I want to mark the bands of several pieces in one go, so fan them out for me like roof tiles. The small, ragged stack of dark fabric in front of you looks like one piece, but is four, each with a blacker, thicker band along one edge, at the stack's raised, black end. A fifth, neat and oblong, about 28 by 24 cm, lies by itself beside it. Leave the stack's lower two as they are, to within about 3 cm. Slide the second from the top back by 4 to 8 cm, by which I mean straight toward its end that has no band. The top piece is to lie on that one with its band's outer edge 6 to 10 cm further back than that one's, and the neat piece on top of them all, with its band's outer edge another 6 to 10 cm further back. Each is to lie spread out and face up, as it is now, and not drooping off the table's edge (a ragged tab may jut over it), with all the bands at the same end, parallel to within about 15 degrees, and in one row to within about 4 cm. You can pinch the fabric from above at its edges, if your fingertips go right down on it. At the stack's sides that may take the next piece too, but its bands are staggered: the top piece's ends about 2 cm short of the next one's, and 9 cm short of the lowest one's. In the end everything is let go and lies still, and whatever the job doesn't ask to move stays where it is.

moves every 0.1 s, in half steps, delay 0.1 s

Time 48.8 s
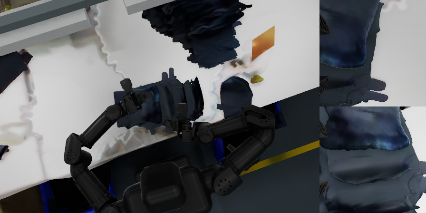C579 R520831295472588537596525512060e618749277 L486830327530588537585457531059e413774240

R506496500 L493494495
R506496500 L493496495
R506496500 L494496497
R507496502 L496496496
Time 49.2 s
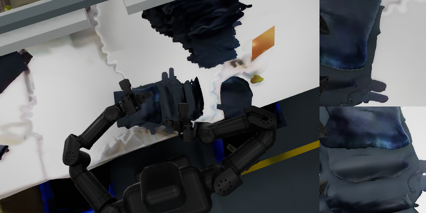C579 R522830295472588537596525512060e620749276 L485830327530588537585457531059e412774239

R507496502 L495494494
R504496502 L493496495
R504494502 L494496497
R506494500 L496496496
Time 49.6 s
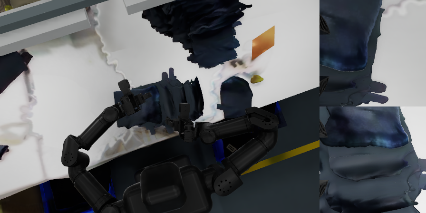C579 R523829295472588538596525512060e621749274 L484829326530588537585457531059e411774238

R506496500 L496496496
R506496500 L493496495
R504496502 L494496497
R503498503e506510495 L497496497
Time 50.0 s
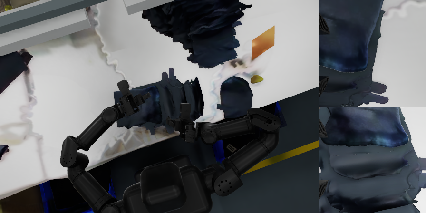C579 R524829295472588538596525512060e623750273 L483829325530588538585457532059e410773237

Re504510496
hold
R501498504
R501498504
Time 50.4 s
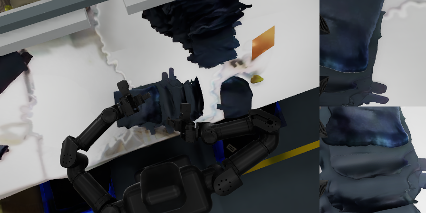C579 R524829295472588537596526512060e623751272 L483828325530588537585457531059e410773237

hold
hold
hold
hold
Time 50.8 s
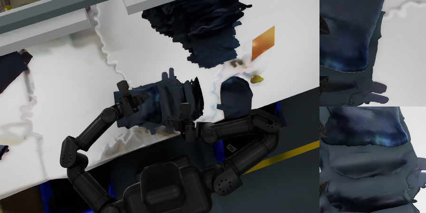C579 R524829295472588538596525512060e623750272 L483828325530588537585457531059e410773237

hold
hold
hold
hold
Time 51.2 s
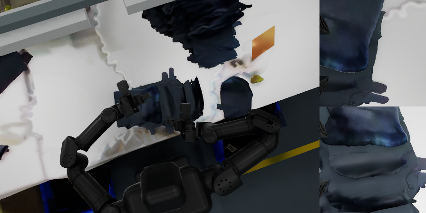C579 R524829295472588538596525512060e623750272 L483828325530588538585457531059e410773237

hold
hold
hold
hold
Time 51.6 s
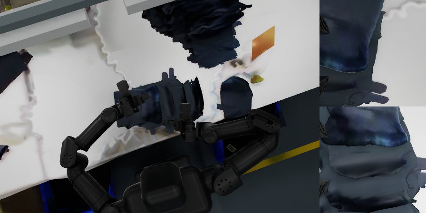C579 R524829295472588538596525512060e623750272 L483828325530588538585457531059e410773237

done
